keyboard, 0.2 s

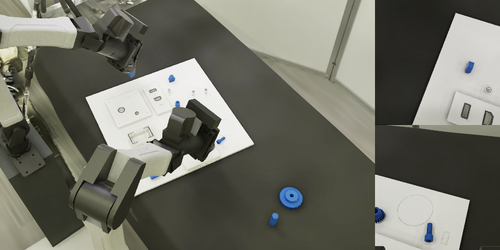R 61 1032 671, 61 52 59, 70 -1 -71, 24. L -168 992 915, 44 77 46, 72 0 -69, 9. Camera 1098, 0 81 58, 100 0 0

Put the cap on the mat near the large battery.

R> a3 f6 w2 x1 L> a14 r1 w12 x9
